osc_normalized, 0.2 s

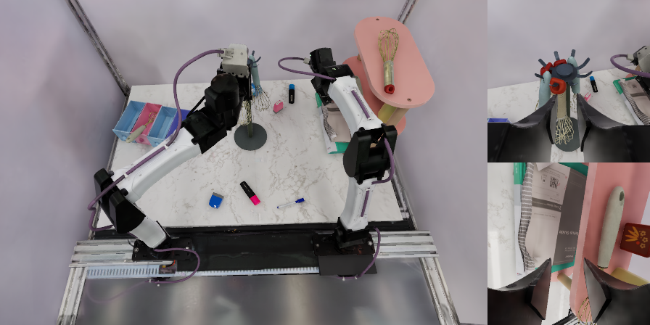R 478 -322 218, 55 -44 -71, 13 -79 60, 41. L 392 13 417, 98 -21 -2, -21 -98 1, 24. Camera -182 3 956, 48 2 -88, -2 -100 -3

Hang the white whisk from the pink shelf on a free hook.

[0.012, -0.056, -0.009, -0.036, 0.015, -0.035, 0.02, 0.000, 0.000, 0.000, 0.000, 0.000, 0.000, 0.44]
